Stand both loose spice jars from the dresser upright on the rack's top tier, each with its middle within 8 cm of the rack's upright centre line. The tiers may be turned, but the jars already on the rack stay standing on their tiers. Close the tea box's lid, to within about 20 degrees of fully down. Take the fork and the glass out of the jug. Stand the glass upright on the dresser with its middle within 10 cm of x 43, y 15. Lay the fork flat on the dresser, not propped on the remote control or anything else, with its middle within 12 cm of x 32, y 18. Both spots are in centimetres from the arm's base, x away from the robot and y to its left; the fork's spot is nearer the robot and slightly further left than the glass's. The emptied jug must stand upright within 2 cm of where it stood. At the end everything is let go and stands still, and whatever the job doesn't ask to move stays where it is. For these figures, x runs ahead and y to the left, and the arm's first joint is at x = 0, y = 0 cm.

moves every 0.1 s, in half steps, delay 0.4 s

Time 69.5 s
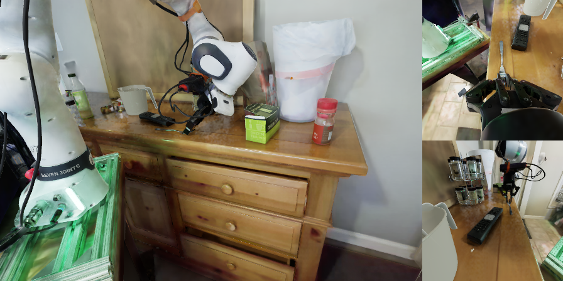C528 R468586431439576523536501593021e434447385

R496496498
R496496498
R496496498
R496496498
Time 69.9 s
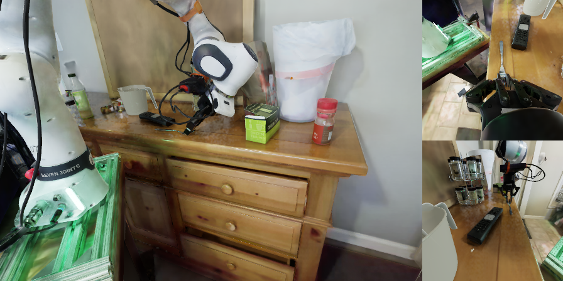C528 R468586431439575523537501593021e434448385

R496496498
R496496498
R499496499
R499496499
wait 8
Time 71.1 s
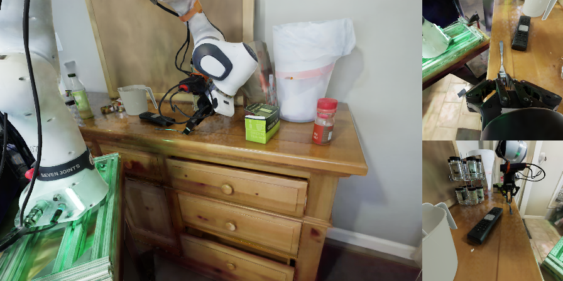C528 R468586431438575523536501593021e434447385

R499502499499500501520
R499502499499500501520
R499502499499500501520
R500502497500500500512
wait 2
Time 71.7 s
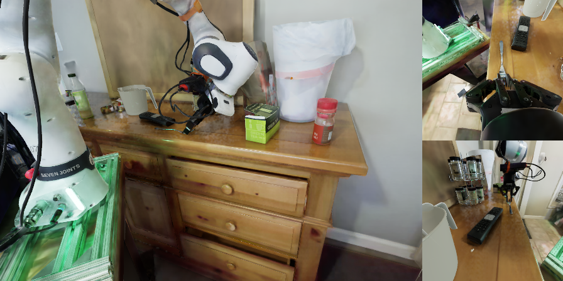C528 R468586431438575523536501593029e434447385

hold
hold
hold
hold
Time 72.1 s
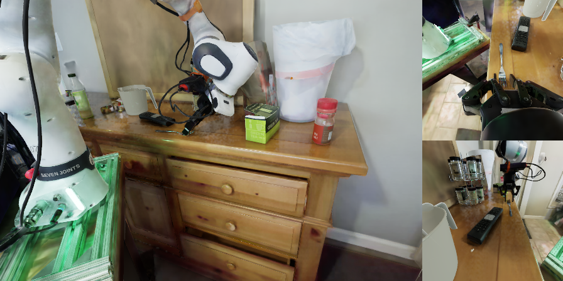C528 R468586431438575524537501593041e433447385

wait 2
R501474501
R501446501
R482414525496492493540
R464390547494486484540
R437382577490476474540
R412382600487470468535
R394394609487468466526
R391404609487468466517
R392420607492470464507
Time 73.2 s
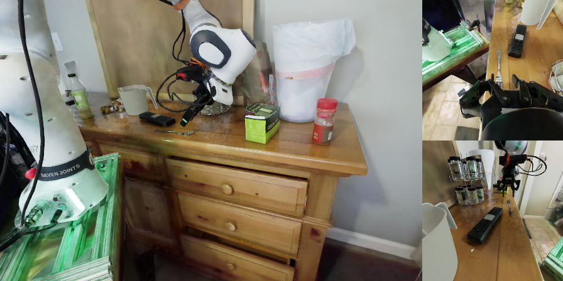C528 R465573437440577521532499595062e425443382

R398430608495470462500
R402440612497470462500
R406442619497472462500
R407446629500470462500
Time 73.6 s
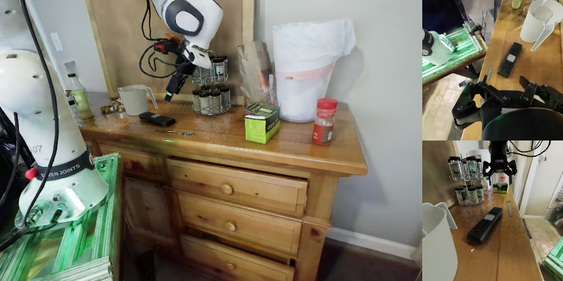C528 R448557455450586507515500599088e409438379

R405448636500470462500
R402458642503468462500
R398466646504468463500
R396490647507466463500
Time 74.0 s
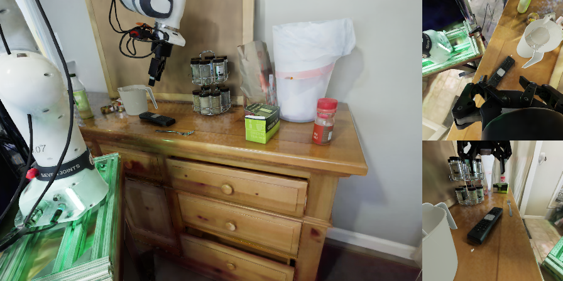C528 R433549469462593499500501600088e400437378

R395510646510464464500
R413540627510468472500
R428560607509474478500
R459576576506484489500
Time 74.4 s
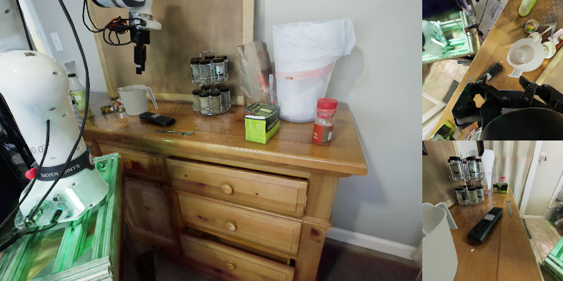C528 R417541486482598495483502599088e397437381

R479584554504492496500
R491574541
R493562534
R492538527506500500500
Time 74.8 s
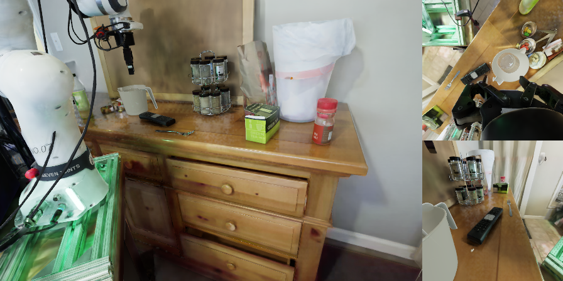C528 R404546500499600496468503595088e400439390

R492520524507500499500
R492508521507500499500
R494504520506498497500
R492504518506498497500
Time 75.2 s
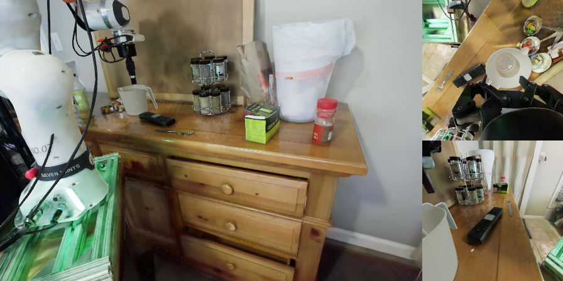C528 R403556503499600495466504594088e403442397

R492504518506498497500
R491504514
R493504510
R494504505
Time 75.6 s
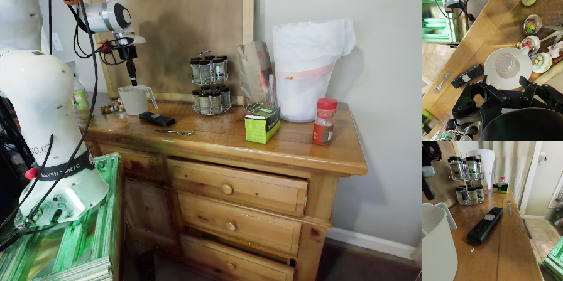C528 R403558504499600496466503594088e404442398

R497502503
hold
hold
hold
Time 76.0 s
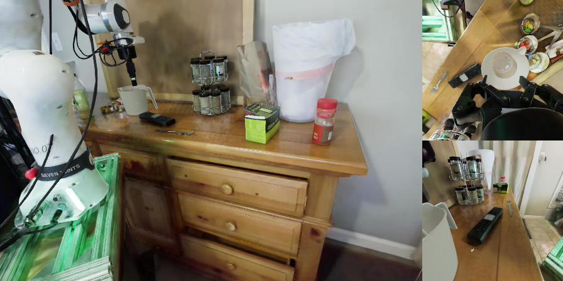C528 R402558506500600498466502594088e404443398

hold
R500504503
R500510506
R500514508503500500500
R498518510
R498518510
R498520504
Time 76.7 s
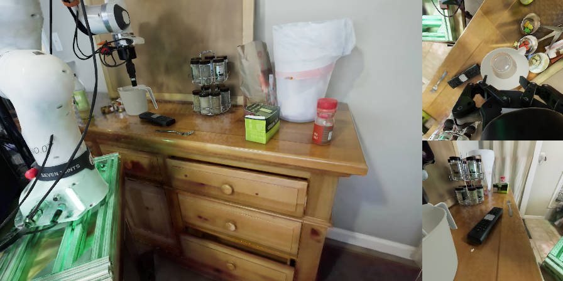C528 R402558506501600498466502594088e405443399

R500520503
R500520500
R500522500
R501522499
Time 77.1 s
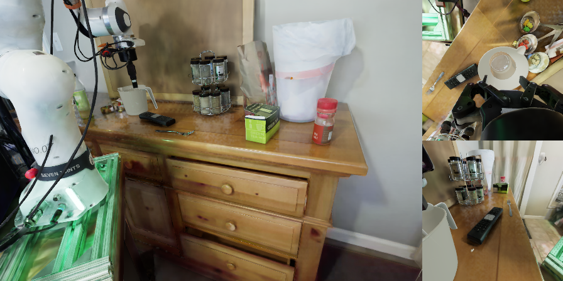C528 R402560508500600500465501594088e405443400

R500522497
R496518496
R492514494
R489512491
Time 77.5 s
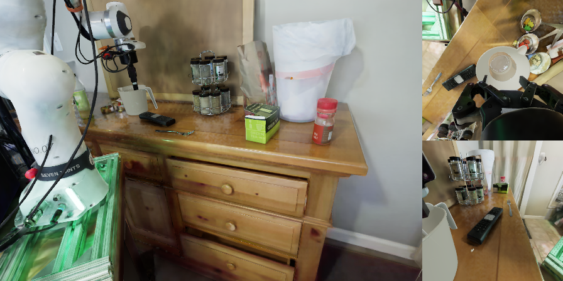C528 R402563508500600500465500594088e406444402

R488510490
R486510488
R491508490
R489506488
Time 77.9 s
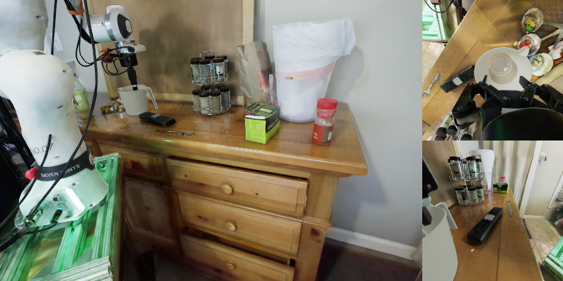C528 R401566508500600500465500594088e407445403

R489504488
R486504488
R485502487
R489500488
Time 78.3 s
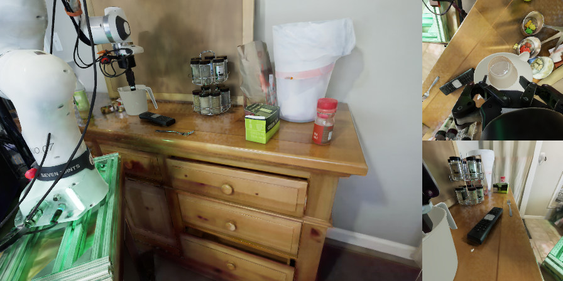C528 R398567507500600499465500594088e406445403

R496498490
R500496492
R503496492
R503496492
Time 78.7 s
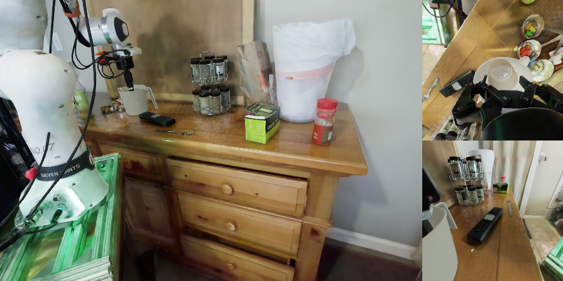C528 R396568506500600499465501594088e406445403

R503496492
R503494492
R502494493
R503494494
R502496496
R501500499
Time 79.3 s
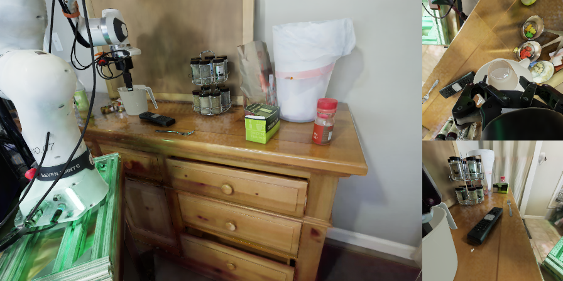C528 R396568506500600499465501594088e405445403

hold
hold
hold
R500502503501500501460
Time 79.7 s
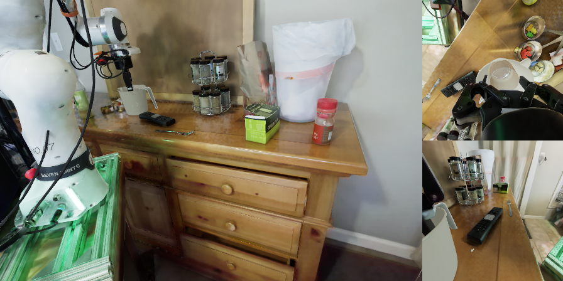C528 R396567505501600500465501594088e405444402

R500502503501500501460
R499502501500500503460
R500502500499500501460
R500502500499500501460
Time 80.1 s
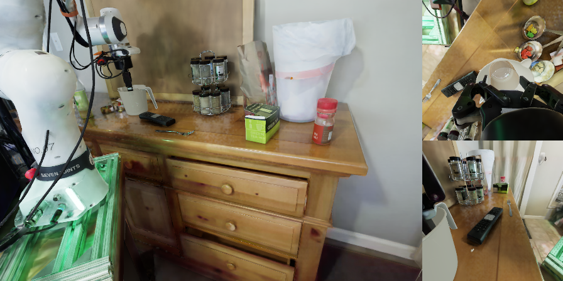C528 R396568505501600500465500594086e405444401

R499502499499500501460
R499502499
R499502499
R497502500
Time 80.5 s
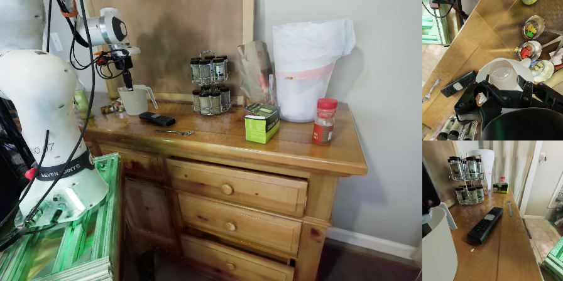C528 R396568505501600500465500594077e405444401

R497502500
R497478500
R497454500
R497416500
R499382499
R500348497
R499328496
R506322489
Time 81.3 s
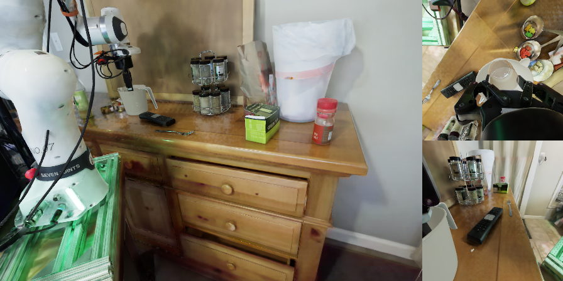C528 R396566505499600500467500594077e404444401

R512322484
R553358454
R588394427
R623440403499498499490
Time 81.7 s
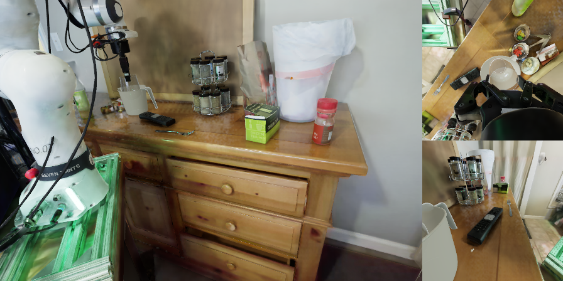C528 R396548506499600500467500594077e401441394

R639472385
R642496374
R638504370
R633508372
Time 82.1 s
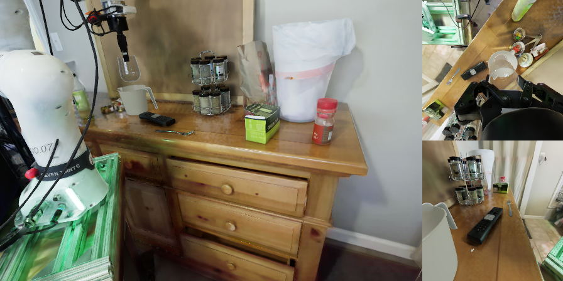C528 R404529501500600500467500594077e396438384

R630510378
R631514385
R632520392506498497490
R634528398506498497490
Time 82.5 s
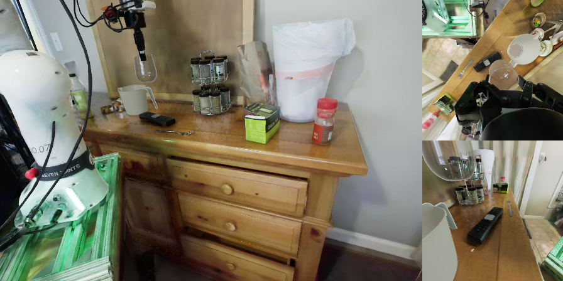C528 R427529485499600498467502595077e392437375

R637536401504496496490
R638546405503496494490
R641554408502496493490
R642566415502494493490
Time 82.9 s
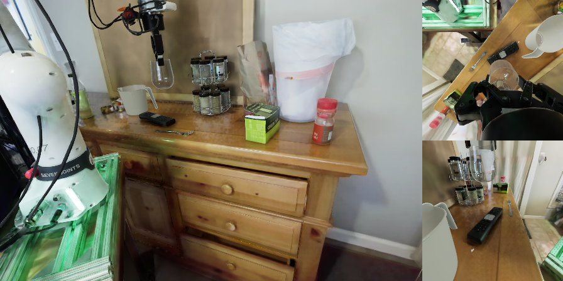C528 R448534467498600498468501595077e391437369

R643576422500494494490
R633578432499494493490
R624576440497494494490
R594578460497494494490
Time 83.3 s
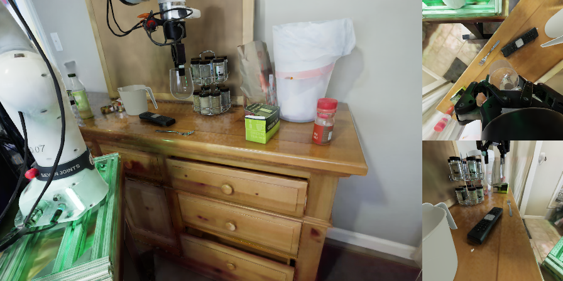C528 R468541452497600500470499595077e394437368

R568578476497492494490
R543566493497492494490
R527556500497492494490
R518540502497494494490
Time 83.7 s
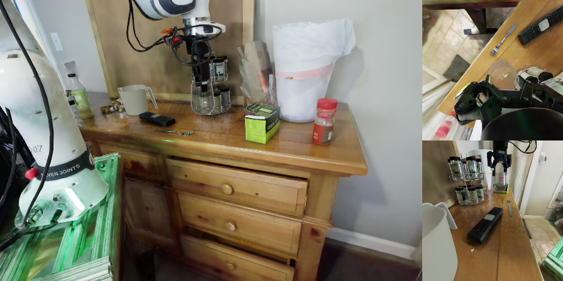C528 R487556439497600501470498595077e404437373

R517530501497494494490
R516514499499494493490
R516504499499494493490
R514500498497494494490
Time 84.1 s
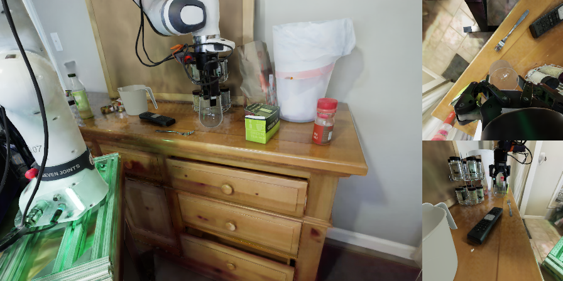C528 R491567438497600501470498595077e411438378

R513500499497494494490
R513500499497494494490
R511500498497494494490
R510500499497494494490
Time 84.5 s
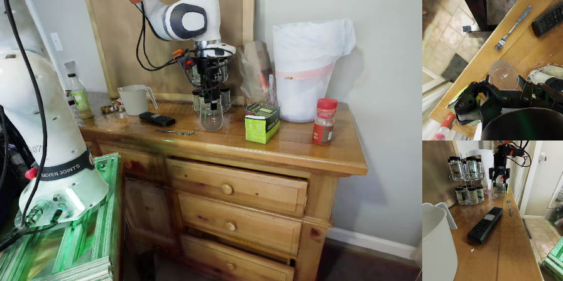C528 R491568439497600501470498595077e412439379

R507500499
R506500500
hold
hold
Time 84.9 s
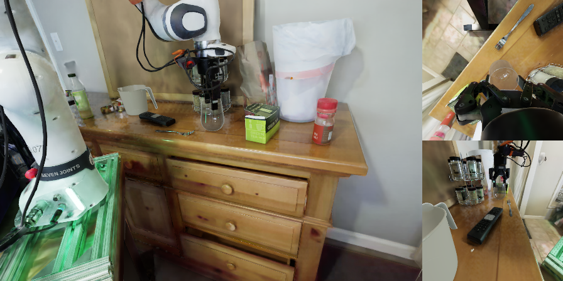C528 R492568438499600500468499595077e413439379

hold
hold
hold
R500500500500502500514
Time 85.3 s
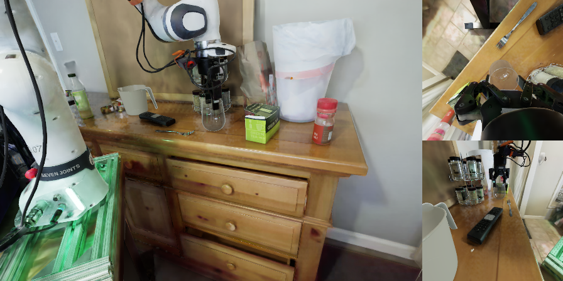C528 R493568438500600500467500594077e413439379

R500500500500502500512
R500500500500502500512
R499500501500502500506
hold
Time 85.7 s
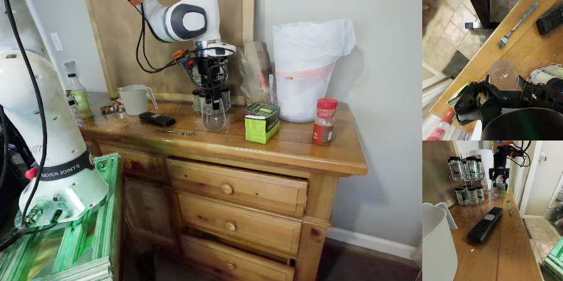C528 R493568438500600500467500594077e413439379

hold
hold
hold
hold
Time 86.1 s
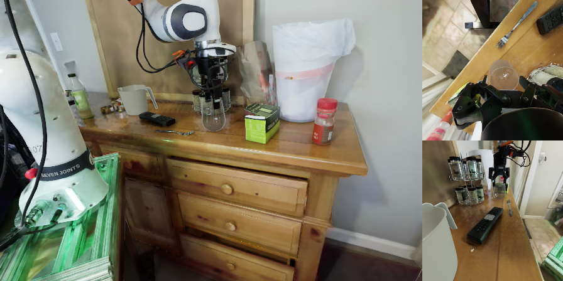C528 R493568438500600500467500594088e413439379

hold
hold
R499476499
R499454499
R499416499
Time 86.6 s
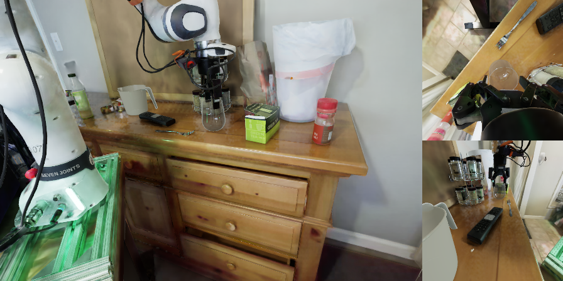C528 R493568438500600500467500595088e412438379

R497382497
R493372495
R490374495
R486402494
R486428494
R487456495498498507500
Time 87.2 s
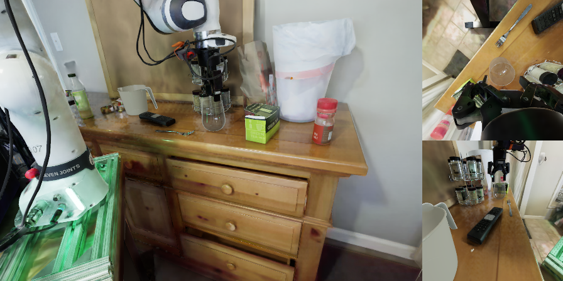C528 R494557439502600500468500595088e408438376

R487476495498498507500
R489486497498498507500
R489488497498498507500
R489488497500498506500
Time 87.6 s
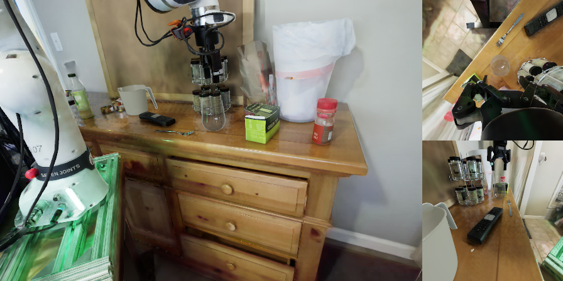C528 R494545439503600501468500595088e403437372

R490488498
R492488500
R493490501
R494494503
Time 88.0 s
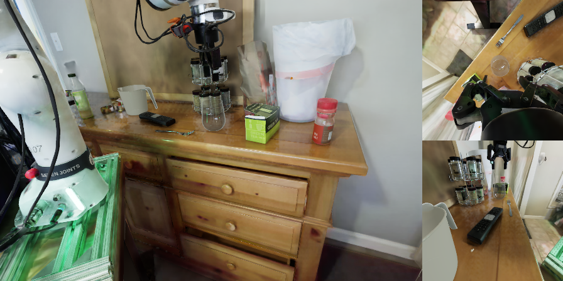C528 R494545439502600500468500595088e402437372

R496498501
hold
hold
hold
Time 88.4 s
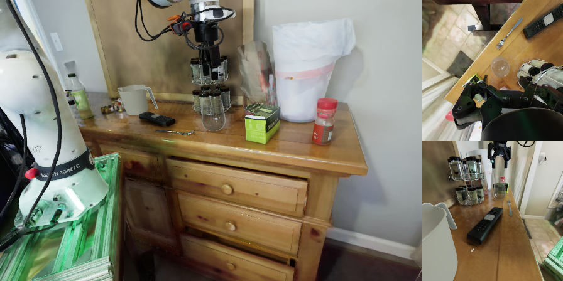C528 R493543438500600500468500595088e402437372

hold
hold
hold
hold
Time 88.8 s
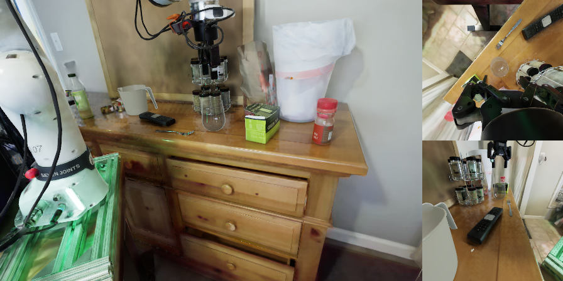C528 R493543439500600500467500594088e402437372

hold
hold
hold
hold
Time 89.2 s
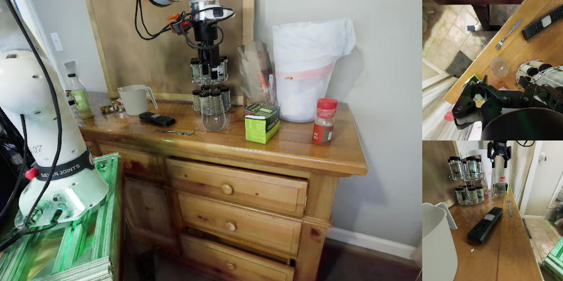C528 R493543438500600500467500594088e402437371

hold
hold
hold
hold
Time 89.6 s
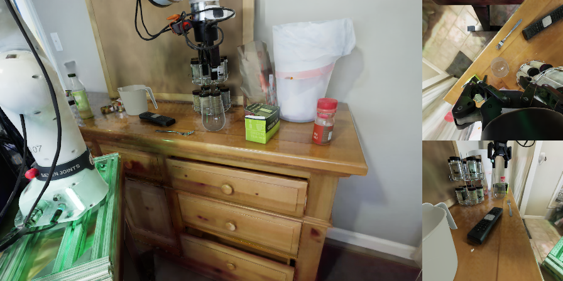C528 R493543438500600500467500594088e402437371

done
